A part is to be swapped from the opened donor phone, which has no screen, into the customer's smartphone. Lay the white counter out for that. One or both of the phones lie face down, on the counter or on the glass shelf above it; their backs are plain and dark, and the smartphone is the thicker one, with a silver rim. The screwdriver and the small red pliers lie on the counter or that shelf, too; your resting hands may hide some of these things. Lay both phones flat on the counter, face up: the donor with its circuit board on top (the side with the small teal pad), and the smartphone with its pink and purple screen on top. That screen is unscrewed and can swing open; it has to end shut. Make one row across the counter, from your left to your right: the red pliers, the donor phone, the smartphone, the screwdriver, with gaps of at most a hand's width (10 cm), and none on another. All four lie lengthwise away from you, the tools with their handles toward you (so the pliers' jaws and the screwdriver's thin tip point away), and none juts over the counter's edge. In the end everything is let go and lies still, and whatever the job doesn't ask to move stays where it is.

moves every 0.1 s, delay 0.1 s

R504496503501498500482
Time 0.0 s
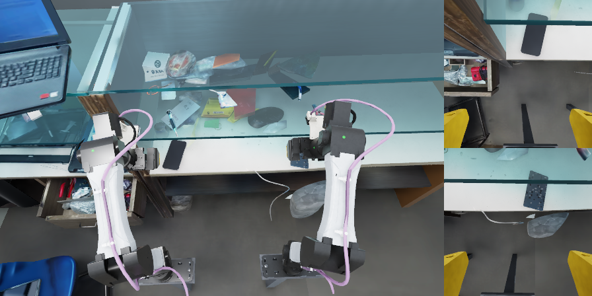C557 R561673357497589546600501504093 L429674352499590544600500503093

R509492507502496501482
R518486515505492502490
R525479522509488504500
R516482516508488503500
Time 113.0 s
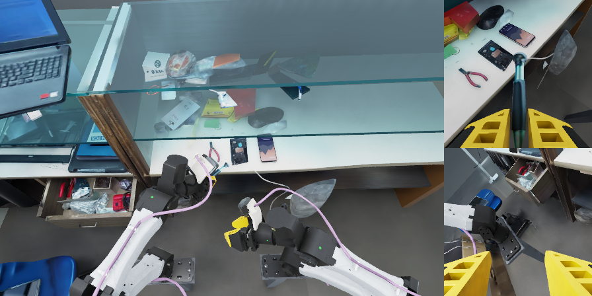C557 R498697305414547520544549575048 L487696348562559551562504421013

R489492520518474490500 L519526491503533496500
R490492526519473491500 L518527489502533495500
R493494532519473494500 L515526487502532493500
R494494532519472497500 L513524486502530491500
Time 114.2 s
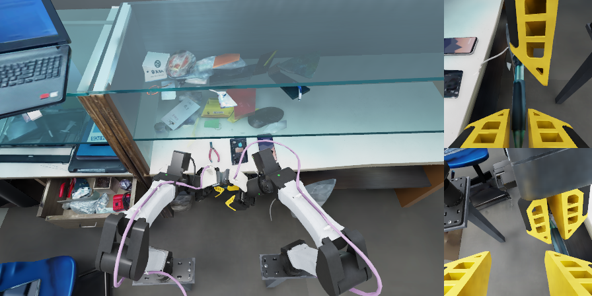C557 R498707335423563501510511599048 L495715347584553511509507401013

R502497512507490504500 L498508486493506495500
R500494508505492504500 L498506487493504495500
R499494506503494504500 L498505486492503496500
R500494505502495504500 L497505485490502497500
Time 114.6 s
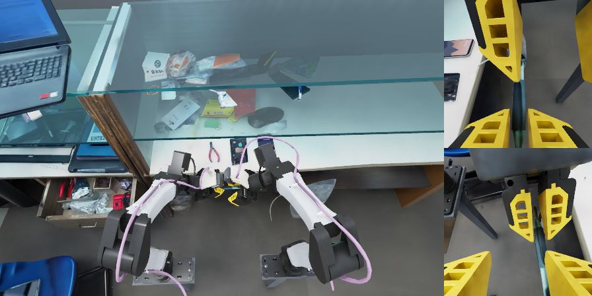C557 R500710339423564499501503600048 L495717346585552509505508400013

R501495506501496504500 L497506485490502497500
R501496507501496503500 L496506484489502497500
R501496506501496503500 L496507483488502498500
R500496505500497503500 L496507483488501498500
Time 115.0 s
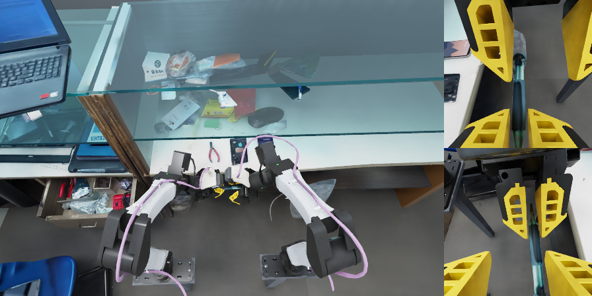C557 R501711341423564499498500600048 L495717346585552508504509400013

R500494503500498504500 L496506484488501498500
R499492502499498504500 L496506485489501497500
R498492501498499504500 L497505485489501497500
R497492501498499504500 L497505485489501497500
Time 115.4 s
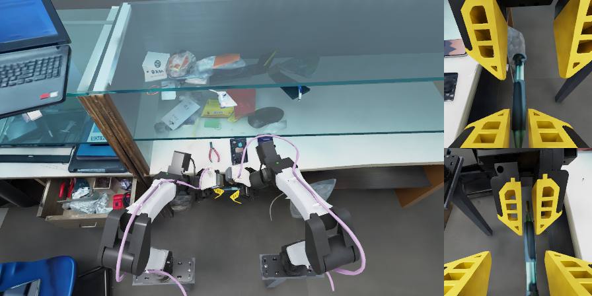C557 R501712342423564499497498600048 L494717346585553508504508400013

R497492500497499504500 L497505485489501497500
R497492500497499504500 L497505486490501498500
R498493500498500503500 L498504488492501498500
R499495499 L500502492495501499500
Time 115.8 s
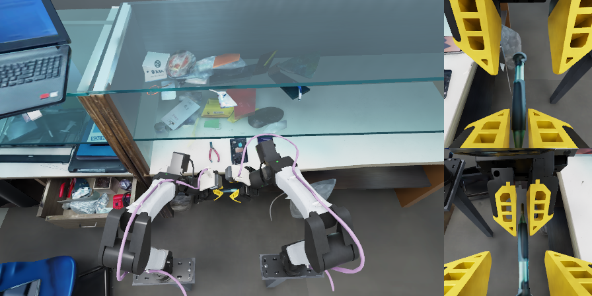C557 R501711342422562498496499600048 L494718343586551504504501400013

R500497499 L500501496
R500498500
hold
hold
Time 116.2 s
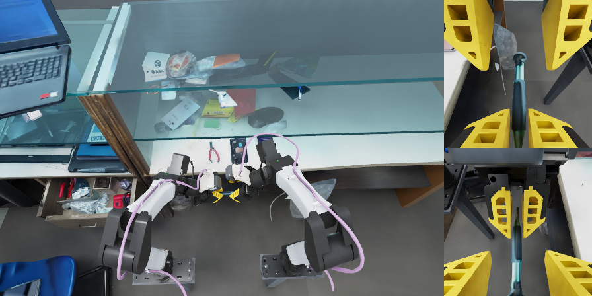C557 R500710342421562497496500600048 L494718342586551502504498400013

hold
R499506500
R498511499
R498511499
R497516498499501500500
R497518497
R497520497
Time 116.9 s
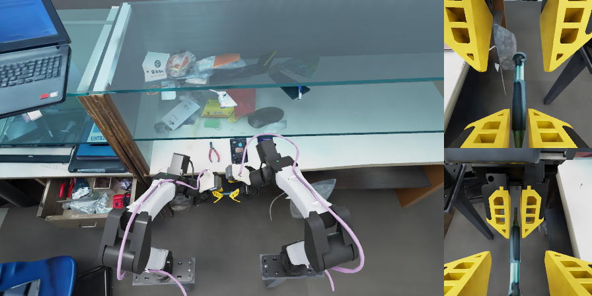C557 R500711342421561498497500600048 L494718342586551502504498400013

R497519498
R497516498
R497517498499501500500
R496517497
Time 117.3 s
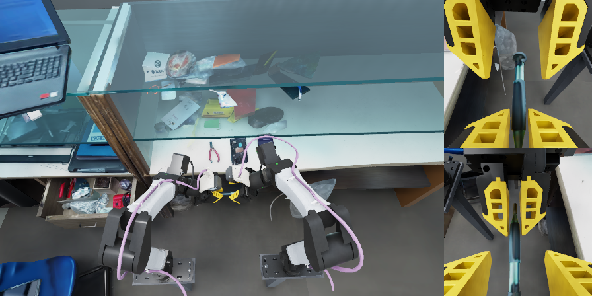C557 R500714343421561499498500600048 L494718342586551502504498400013

R496518496
R497515496
R497512497
R498511497
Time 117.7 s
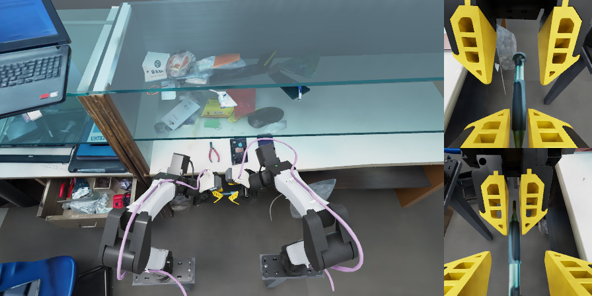C557 R500715343420561499499500600048 L494718342586551502504498400013

R498511496
R498511496
R498509497
R499505499
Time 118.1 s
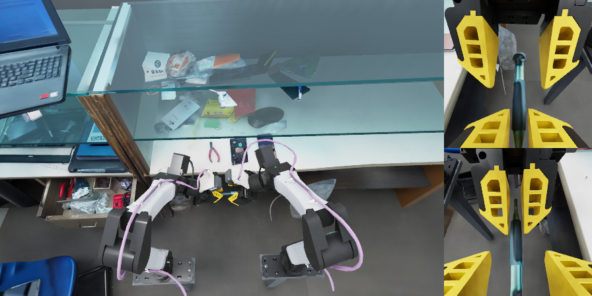C557 R499717342421561498498501600048 L494718342586551502504498400013

R500502500
hold
hold
hold
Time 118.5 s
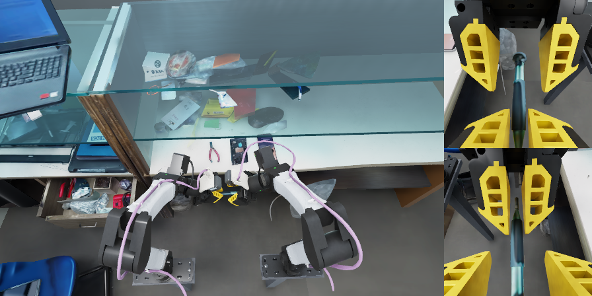C557 R499718342420561498499501600048 L494718342586551502504498400013

hold
R500502500
R499503499
R500503500
R500502501
hold
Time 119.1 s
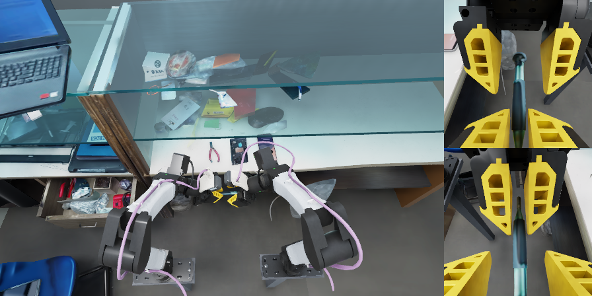C557 R499718341421561498498502600048 L494718342586551502504498400013

hold
hold
hold
hold
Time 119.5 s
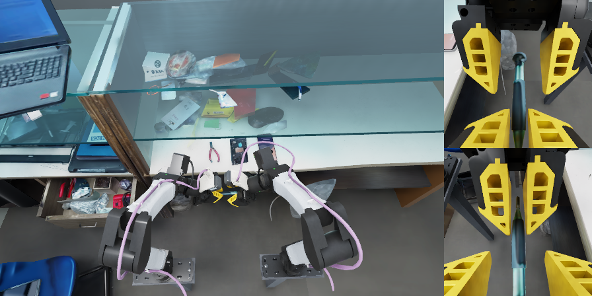C557 R499719341421561498498501600048 L494718342586551502504498400013

R500501500500501499495
R500500500500501500495
R500500500500500500490
R500499500500500500490
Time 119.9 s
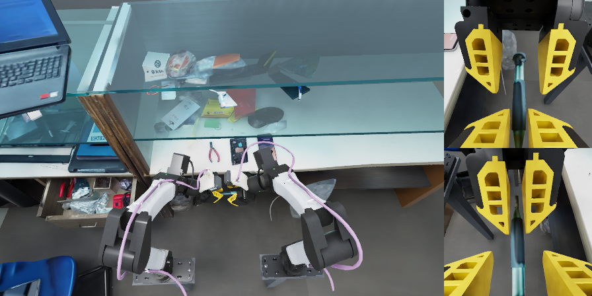C557 R499719342421561498499501600042 L494719342586551502504498400013

R500499500500500500490
R500499500500500500490
R500499500500500500490
R500499500500500500490
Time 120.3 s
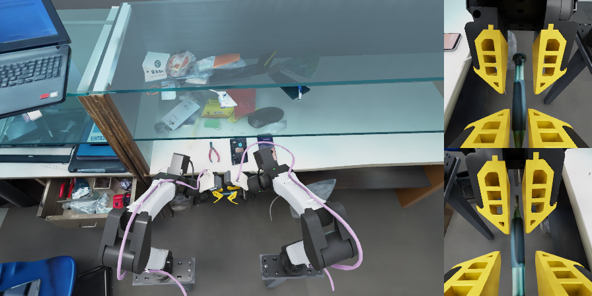C557 R499719342421561498499501600026 L494719342586551502504498400013

R500499500500500500490
R500499500500500500490
R500499500500500500491
R500499500500500500492
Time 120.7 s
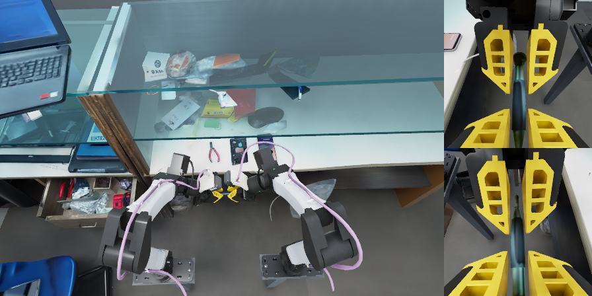C557 R499719342421561498499501600014 L494719342586551502503498400013

R500499500500500500493
R500499500500500500493
R500499500500500500495
R500499500500500500505
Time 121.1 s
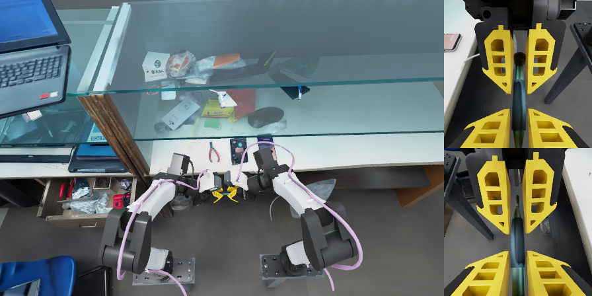C557 R499719341421561498499501600013 L494719342586551502503499400013

hold
hold
hold
hold
L500500500500500500533
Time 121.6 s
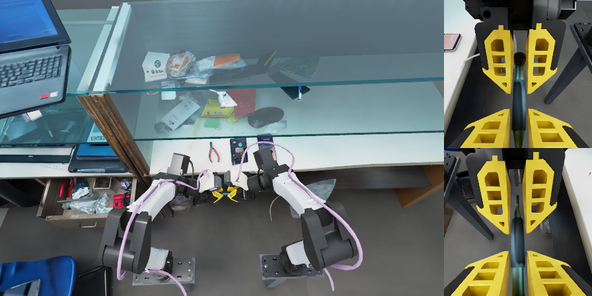C557 R499719341421561498499501600013 L494719342586551502503499400013

L500500500500500500533
L500500500500500500520
hold
hold
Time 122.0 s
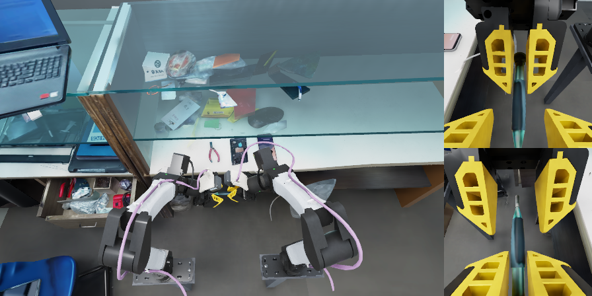C557 R499719342421561498499501600013 L494719342586551502504498400045

hold
R505497500501503499500 L498494500
R510494500501505498500 L495489501
R522490500502512496500 L493483502
R532489498502517494500 L491479501502501499500
R540493497501523493500 L493483498502502498500
R543500494499525494500 L496486495502502498500
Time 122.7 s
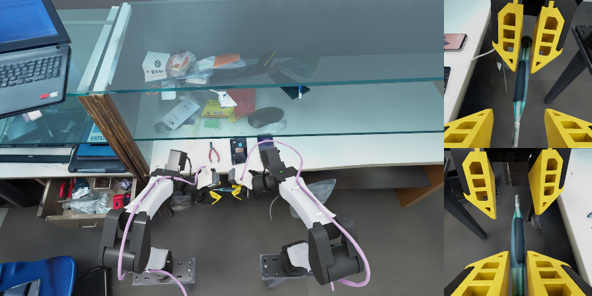C557 R506713343424563514513494599013 L491715344585552503505498400045

R543508495497526495500 L499488494502503497500
R543512499497527497500 L501488495503503497500
R539512507501526499500 L502487497504502496500
R535510514505524500500 L502487498504502496500
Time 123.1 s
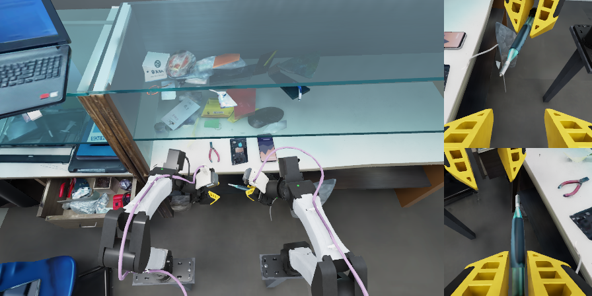C557 R519713342432565533539493592013 L491715343585552502505496400045

R532504523511522502500 L502487498504502496500
R532497532516521502500 L502488498503502496500
R536498534517523503500 L501489498503502497500
R539500535516524503500 L501492499502501498500
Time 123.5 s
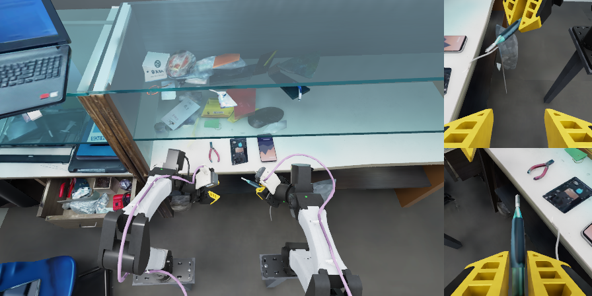C557 R527715347439562550556489582013 L491713343586551503504498400045

R542503534514525503500 L500496499
R543502535513524503500
R533499530511518502500
R534500531510518502500
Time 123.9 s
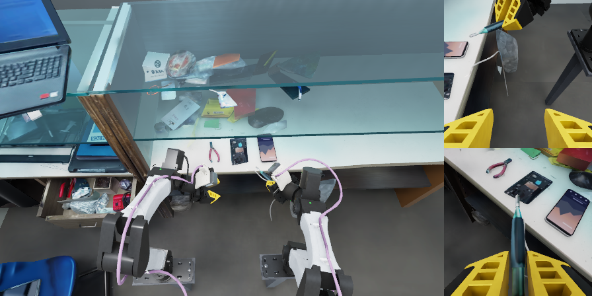C557 R540717356452554569576486563013 L491712343587550503503500400045

R536500532509520502500
R534501529508519501500
R535498531507519501500
R536495535507520501500
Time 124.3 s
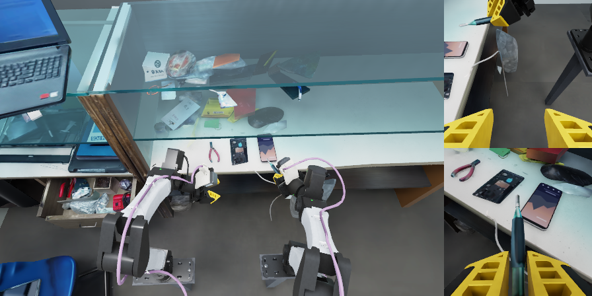C557 R547719363462551577586487550013 L491712343587550503503500400045

R536494535507520501500
R537491540507521501500
R539485546509522500500
R538483547509521499500
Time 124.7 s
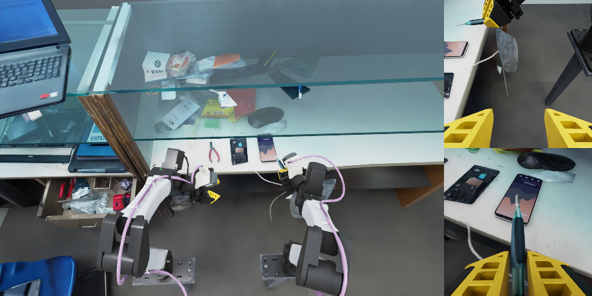C557 R555724371474553580593493535013 L491712343587550503503500400045

R535485548509522500500
R532487549508522500500
R530488548508521500500
R525492550507520501500
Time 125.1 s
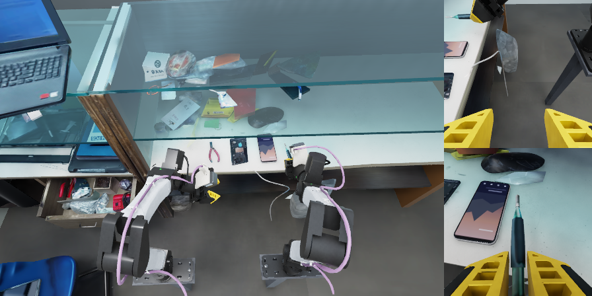C557 R562725382487554583598495519013 L491712343587550503503500400045

R522495551507520501500
R517494540507515500500
R513496530506511500500
R511497524505509499500
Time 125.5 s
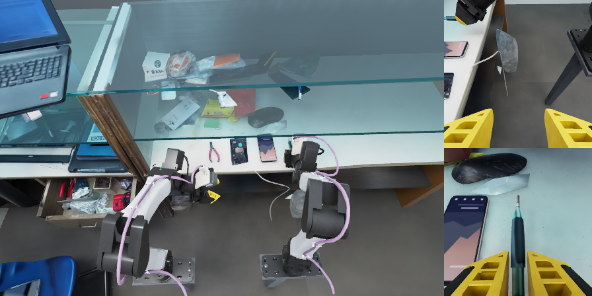C557 R565728393497556583600499505013 L491712343587550503503500400045

R509500523505506498500
R507503521504504498500
R506505516503503498500 L500501500
R505505514502502498500 L500502499
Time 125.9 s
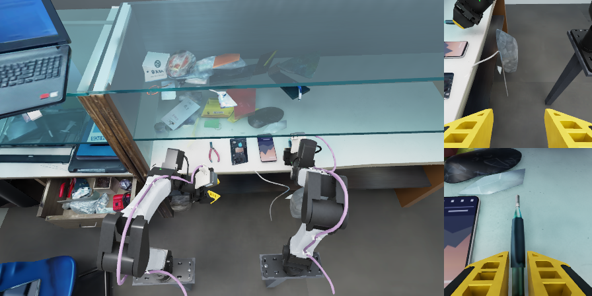C557 R565732396499558581600500502013 L491712343587550503503500400045

R503504511502502498500 L500503499
R502504509501501499500 L499503499
R502504508 L499504499
R503503507501501499500 L499504499
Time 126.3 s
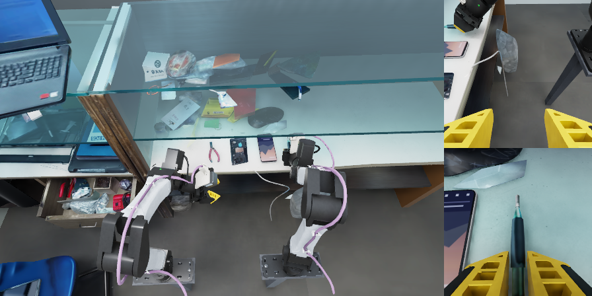C557 R565735397498560580600500502013 L491712343587550503503500400045

R502504505500501499500 L499504498499500501500
R501504504500501499500 L499505498
R501506504499500500500 L499505498
R501506503 L499506497
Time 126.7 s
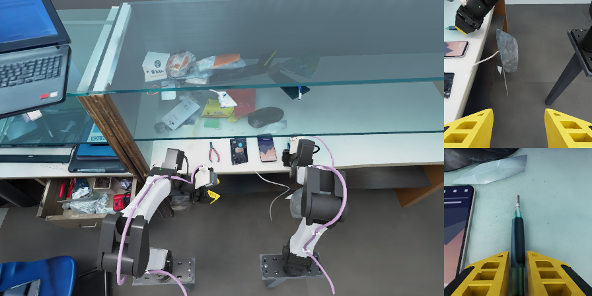C557 R565737397498562578600501502013 L491712343587550503503500400045

R501505504 L499506497
R501502505 L499505498
R501501505 L499504499
R501501506 L500504499
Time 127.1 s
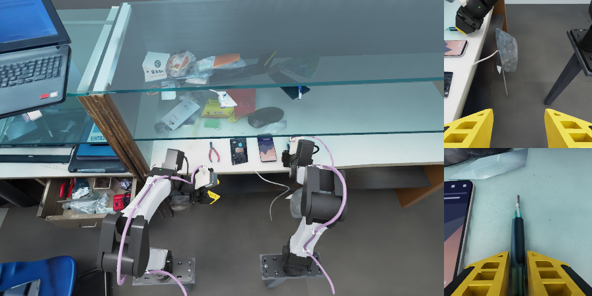C557 R565738396498563578600501502013 L491712343587550503503499400045

R501501506 L500504499
R501499506 L500503499
R501497505 L500502500
R501497504
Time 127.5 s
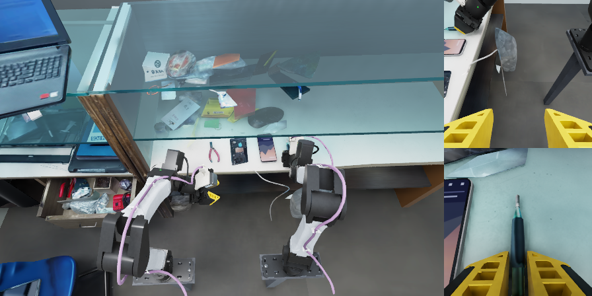C557 R565739397498563577600501502013 L491713342587550502503499400045

R501497503
R501497503
R501497502
R501498502
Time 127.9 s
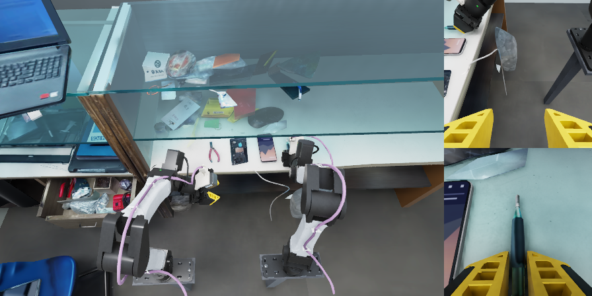C557 R565738397498563578600501502013 L491713342586550502504499400045

hold
hold
hold
hold
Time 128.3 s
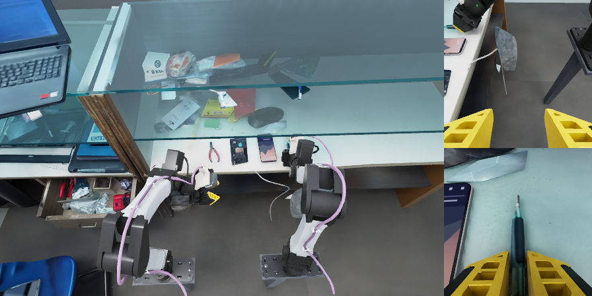C557 R565738398498562578600501502013 L491713342586550502504499400045

R500499500499500500524
R500500500499500500524
R500500499499500500515
R500502497
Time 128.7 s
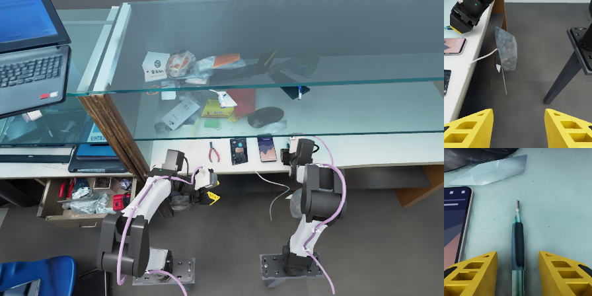C557 R565737398498561579600501502035 L491713342586550502504499400045

R500503497
R500503497
R500498494499500500500
R499494492500500500500
R499483484503500500500
R498471476505500500500
R498469466506499501500
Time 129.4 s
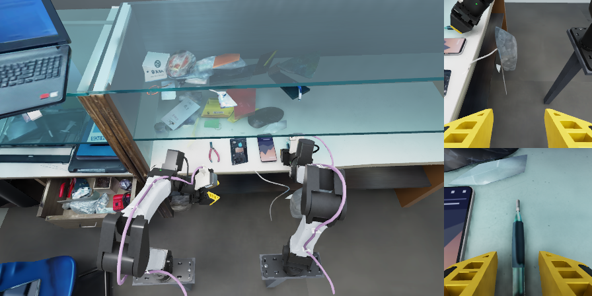C557 R565736397498561579600501502035 L491713342586550502504499400045

R498475465504499501500
R498488466
R499497468
R499500472498499501500
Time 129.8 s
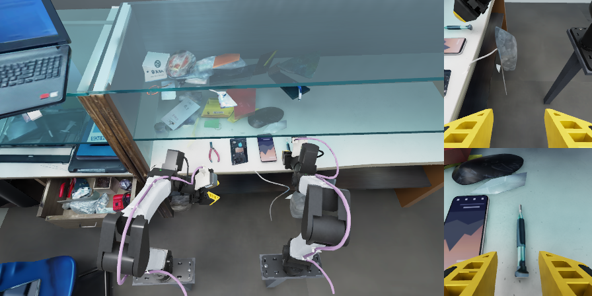C557 R564726388498556583600501502035 L491713342586550502504499400045

R499500475
R500501478
R500502480
R500502481
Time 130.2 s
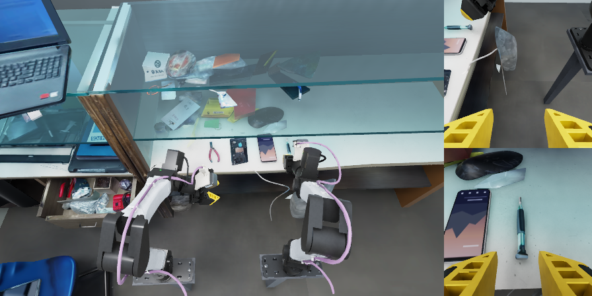C557 R564725384498556583600501502035 L491713342586550502504499400045

R500502481
R500501481
R499502483499499499500
R499503486
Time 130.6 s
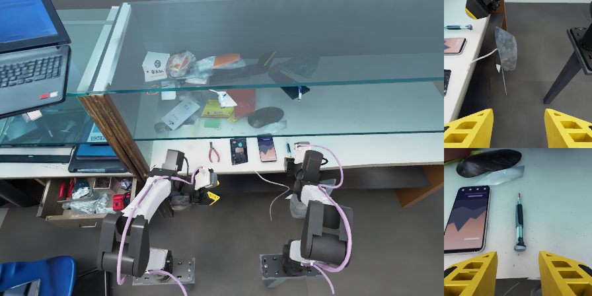C557 R565725381498556583600501501035 L491713342586550502504499400045

R499504489
R499504490
R499504490
R499504490
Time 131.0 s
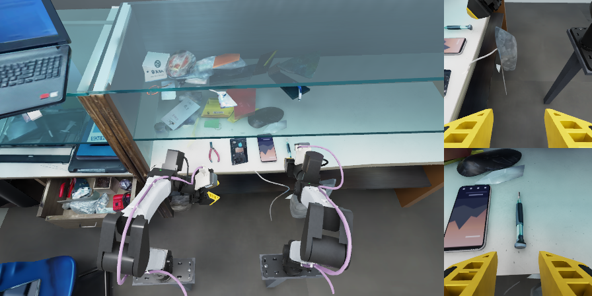C557 R565725380498556583600501501035 L491713342586550502504499400045

R499503492
R500501496
hold
hold
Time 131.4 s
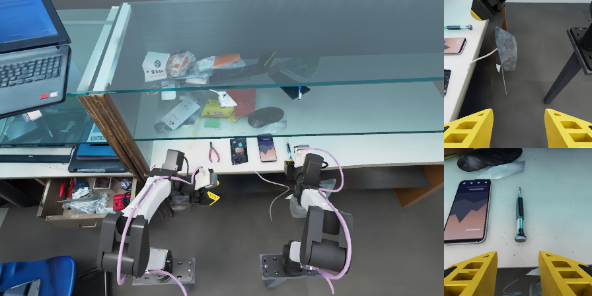C557 R565726378498557582600500502035 L491713342586550502504499400045

hold
hold
hold
hold
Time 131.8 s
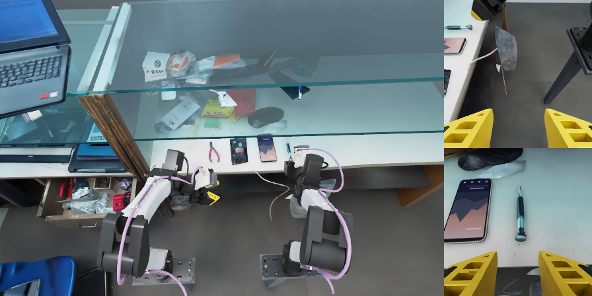C557 R564726378498557582600500502036 L491713342586550502504499400045

hold
hold
hold
hold
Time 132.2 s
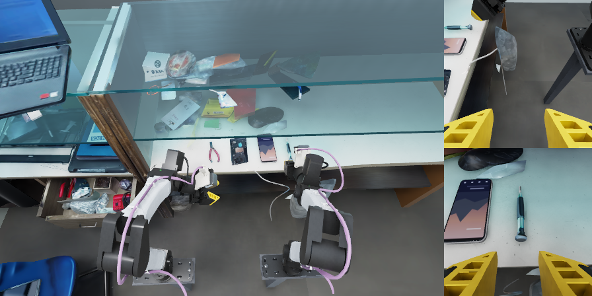C557 R564726378498557582600501502036 L491713342586550502504499400045

hold
hold
hold
hold
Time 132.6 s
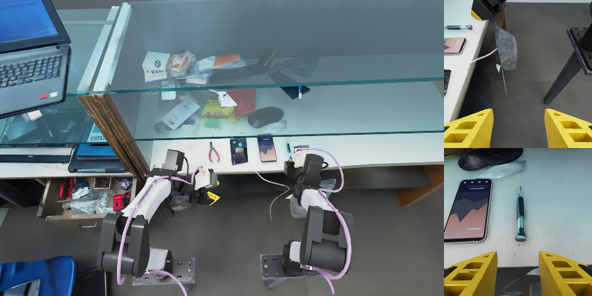C557 R564726378498557582600501502036 L491713342586550502504499400045

hold
hold
hold
hold
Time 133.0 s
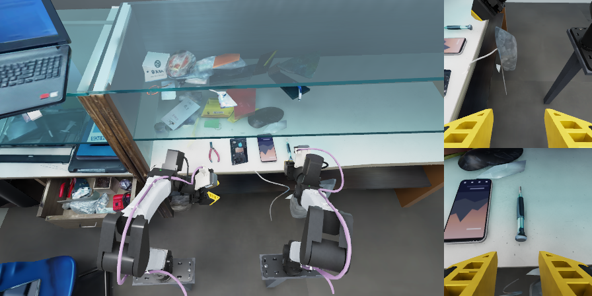C557 R564726378498557582600501502036 L491713342586550502504499400045

done
